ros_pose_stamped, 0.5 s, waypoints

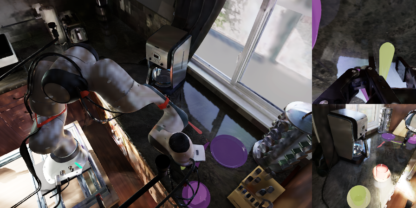R 447 -377 15, 27 5 -96, -16 99 0, 38. Camera 107 -614 915, 37 54 -76, 82 -57 0
pose: {position: {x: 0.4468, y: -0.3770, z: 0.0147}, orientation: {x: -0.080, y: 0.987, z: 0.012, w: 0.137}}
gripper: {position: 0.0384}

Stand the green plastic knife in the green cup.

pose: {position: {x: 0.4456, y: -0.3766, z: 0.0140}, orientation: {x: -0.083, y: 0.987, z: 0.014, w: 0.139}}
gripper: {position: 0.0001}
